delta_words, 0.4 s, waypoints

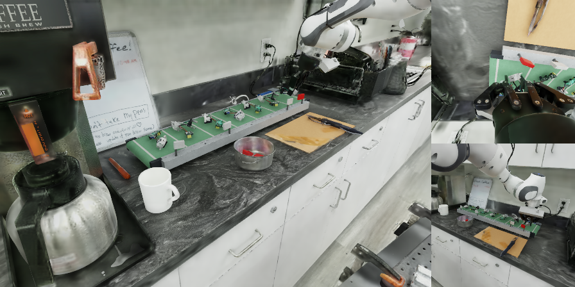R 328 341 1047, -25 95 18, -65 -3 -76, 36. Camera 425, 0 49 87, 100 1 0

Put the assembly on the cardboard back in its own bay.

R right 1 down 14 away 10 tipaway 1 tipright 1 close 36
